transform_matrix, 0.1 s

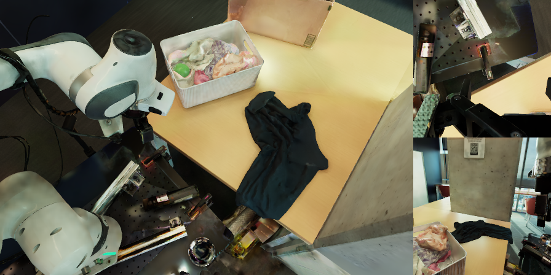R 295 127 328, -13 15 -98, 21 97 12, 88. Camera 204 -289 1013, 29 34 -90, 76 -65 0
matrix: -0.969 0.211 -0.132 0.295 0.190 0.970 0.152 0.127 0.160 0.123 -0.979 0.328; gripper: 0.088

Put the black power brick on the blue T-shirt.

matrix: -0.948 0.280 -0.150 0.286 0.263 0.957 0.123 0.059 0.178 0.077 -0.981 0.264
